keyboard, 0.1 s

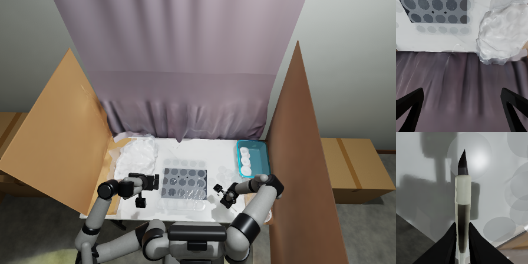R 209 1318 368, -3 100 3, 67 -1 74, 13. L -216 955 377, 9 83 56, -100 5 7, 89. Camera 1387, 2 83 56, 100 -2 0

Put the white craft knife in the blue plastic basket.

R> d9 r4 w8 q1 x13 L> x1
